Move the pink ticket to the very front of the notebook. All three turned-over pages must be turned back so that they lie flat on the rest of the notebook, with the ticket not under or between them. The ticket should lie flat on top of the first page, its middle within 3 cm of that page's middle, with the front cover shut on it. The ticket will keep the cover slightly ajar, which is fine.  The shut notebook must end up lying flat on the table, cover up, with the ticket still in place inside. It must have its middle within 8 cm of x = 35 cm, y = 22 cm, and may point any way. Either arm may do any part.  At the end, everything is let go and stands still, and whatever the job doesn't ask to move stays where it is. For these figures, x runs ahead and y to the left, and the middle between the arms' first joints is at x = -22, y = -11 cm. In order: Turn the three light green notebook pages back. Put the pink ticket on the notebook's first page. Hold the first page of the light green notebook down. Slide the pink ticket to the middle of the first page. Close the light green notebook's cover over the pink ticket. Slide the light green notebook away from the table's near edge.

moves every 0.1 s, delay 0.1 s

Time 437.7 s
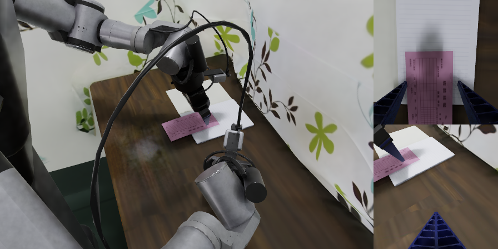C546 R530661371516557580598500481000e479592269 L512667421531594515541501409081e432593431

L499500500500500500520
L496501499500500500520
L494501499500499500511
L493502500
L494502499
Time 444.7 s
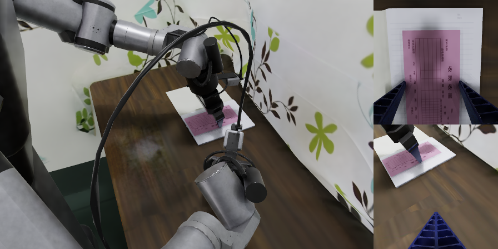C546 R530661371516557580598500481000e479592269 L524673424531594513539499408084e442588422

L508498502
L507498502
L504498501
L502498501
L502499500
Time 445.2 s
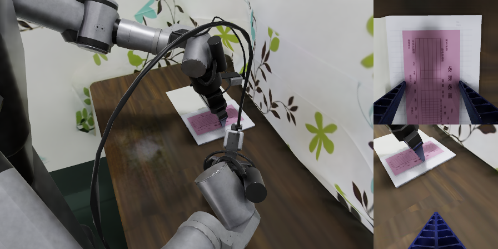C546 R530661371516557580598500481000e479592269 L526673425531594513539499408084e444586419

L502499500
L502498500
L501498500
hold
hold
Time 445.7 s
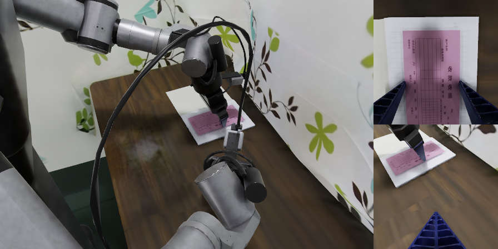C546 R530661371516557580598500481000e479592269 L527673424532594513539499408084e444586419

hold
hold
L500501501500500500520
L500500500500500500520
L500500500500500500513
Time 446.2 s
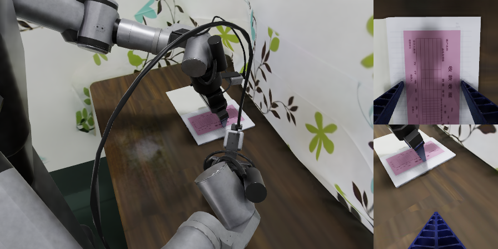C546 R530661371516557580598500481000e479592269 L526673425532594513539499408097e444586420

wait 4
L500499500
hold
R494502513500499500500 L491485509
R488504527500497500500 L481472518500500499500
R484505535500495500500 L472479527500500496500
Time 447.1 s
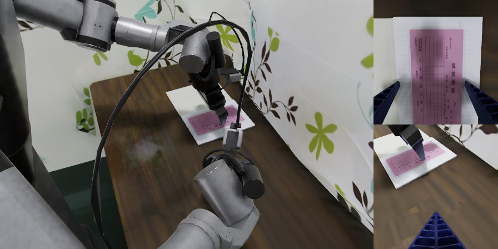C546 R529661374515557581598500482000e480592271 L524669428531594513540500408103e441587425

R486506533500495500500 L466491527500501496500
R486508532500495500500 L460499532500500497500
R486509531499495500500 L463498531500500497500
R487510529499496500500 L464500530500500497500
R487510528500496500500 L466500529499500496500
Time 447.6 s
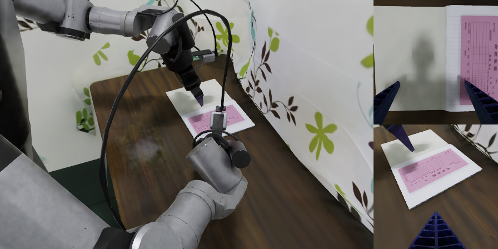C546 R521664391508557582599500490000e482596283 L506665445537592514541498409103e419591444

R489511523500497500500 L473506523
R492510519 L481512517
R494508514 L487513510
R495507511 L489511510500500499500
R497505507499499500500 L493508506
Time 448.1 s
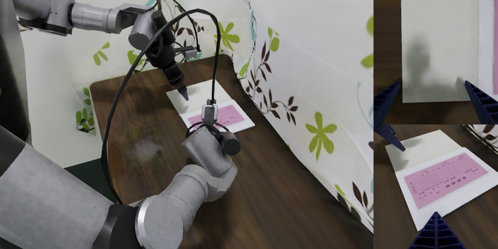C546 R517669402506557582600500493000e481598293 L495669454540591513540496409103e406591450

R498504505 L494506504
R499502502 L498502502
R499502501 L499500502
hold
hold
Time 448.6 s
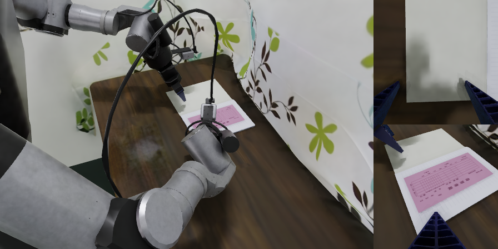C546 R516670404505557582600500494000e481599296 L493671456540591513540495409103e404591451

hold
hold
R499503499 L500504500
R499507499 L500509499
R500508499 L500510498
R501508499 L499508497
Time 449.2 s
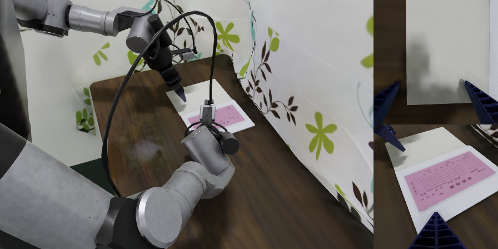C546 R516672404504558582600500495000e480599297 L494673456541590513540495409103e404592450

R502505499 L500505497
R501504499 L501504496
R500505498 L501504495
R500506497 L502503494
R500507497 L503501493
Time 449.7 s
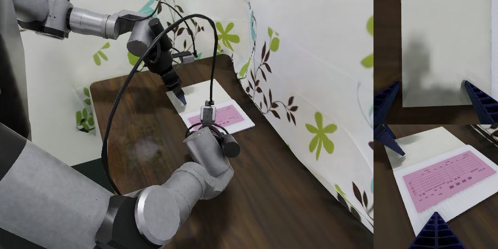C546 R516672404505557582600500494000e479600298 L494675455540590513540495409103e405593449

R500507496 L503501492
R500507495 L502500493
R499507495 L502499493
R499507495 L502499493
R499507495 L502498493
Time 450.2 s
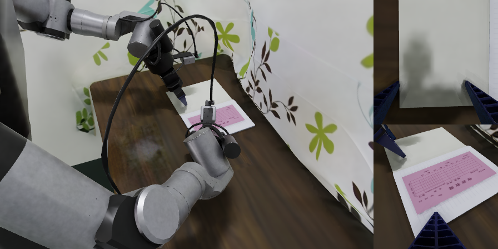C546 R516673405505556583600500494000e479600299 L494675454540590514541497409104e405593449

R499507495 L502497494
R499507495 L502496494
R499507495 L502494494
R499507495 L502491493
R499507495 L503487492496500498500
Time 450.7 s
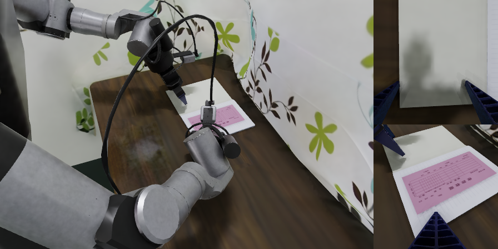C546 R516673405505556583600500494000e479600299 L494673454540591515541497409104e405592449

R499507495 L503484492493500497500
R499507495 L504481491492501496500
R499507495 L504480489492501496500
R499507495 L505478488491501496500
R499507495 L505477487491501496500
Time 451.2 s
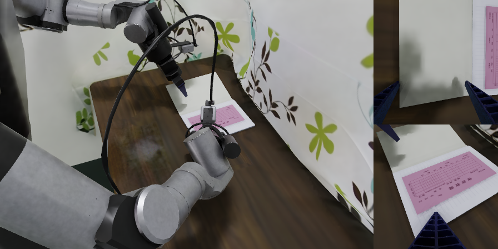C546 R516673405505556583600500494000e479600299 L495664453544590506541486410104e402589453

R499507495 L506477485491501495500
R499507495 L506478484490501495500
R499507495 L506477483489501495500
R499507495 L507476481489501495500
R499507495 L508477478492501496500
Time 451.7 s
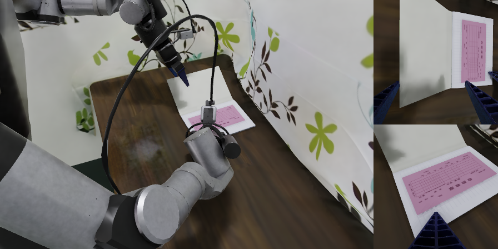C546 R516672405505556583600500494000e479600299 L497653449550586492539469413104e399586456

R498507495 L507479484496501498500
R498500495 L508479480
R499494495 L511478476501500500500
R504488484 L510484476507501503466
R510483476 L508492480511501505466
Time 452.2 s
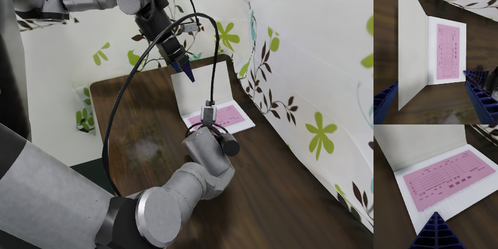C546 R516671403505557582600500494000e480599296 L501642439551585489539466415098e403584456

R511488476 L506495485509501504479
R511490477501502500500 L505497485509502506467
R512492471501503500500 L506499485510502510470
R512495473 L507499485507502508482
R511494475500503500534 L508500486508501508495
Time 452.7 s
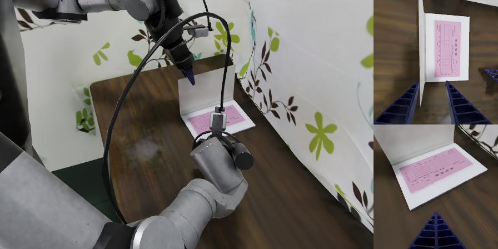C546 R522666390507557582600500492000e481596284 L504640432541591503540485409042e417583451

R513494471500504500534 L507502483510500510500
R513495473500504500526 L508500481508501508500
R512495474500504500540 L508510482507500504500
R513494471500504500536 L509519480507500501500
R513496473500503500522 L506519480505501501500
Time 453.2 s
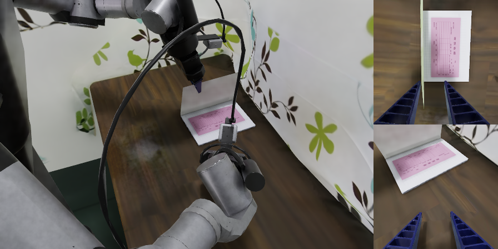C546 R528663377512557581599500486055e480594274 L508643424531594516541503409039e432582442

R512495474500503500539 L507516483506500500500
R514495470500504500535 L508518481507500500500
R513496473500504499522 L506516481505501501500e514500483
R505498487500502500505e493503494 L506518485507500500500e514500481
R501499497e494505500 L508522484509501499500
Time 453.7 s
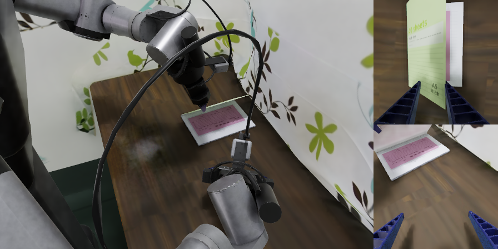C546 R533661364516557580598500481103e478591267 L512651415531592526541512409039e438584432

L505526482507502500500
L504523490506500501500
L502515495504500501500
L503509492
L505506490
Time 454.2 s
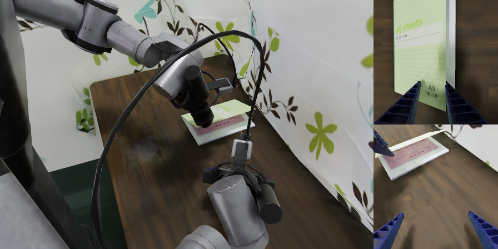C546 R534661363516557580598500480103e477592267 L514661409531589534539521411039e443587421

L505506488
L503504493
L502501495
L503498494e505494497
Re496505501 L503498493e506492497
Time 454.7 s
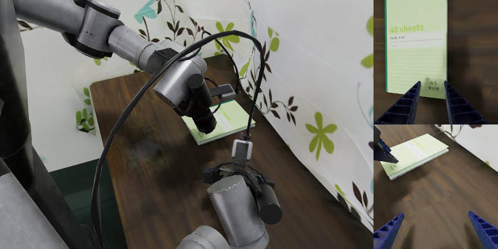C546 R534661363516557580598500480103e477592267 L516663405531589534540521411039e444587417

Re496505502 L504498495
L503498494
L502498494
L501499496
hold
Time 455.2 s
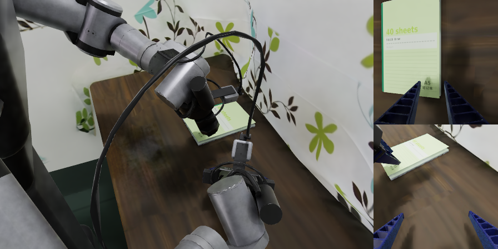C546 R534661363516557580598500480103e476593267 L517662402531589535539521410039e446585415

hold
hold
hold
hold
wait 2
L507503509500500498540
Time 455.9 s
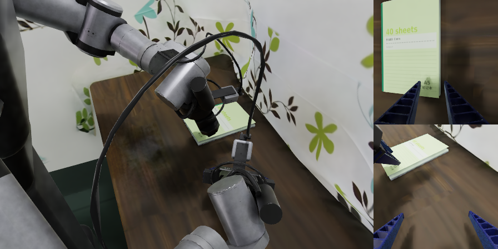C546 R534661363516557580598500480103e476594267 L517662402531589535539521411039e447585415

L514506518499500497540
L516507524500500498540
L516507523500500498532
L514505518499500497520
L512504515499500498508
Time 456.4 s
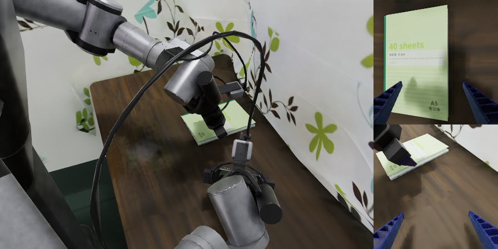C546 R534661363516557580598500480103e476594267 L524665410535587534539519410099e447584415

L509503513
L507502510500500499500
L505501505
L504501504
L503501502
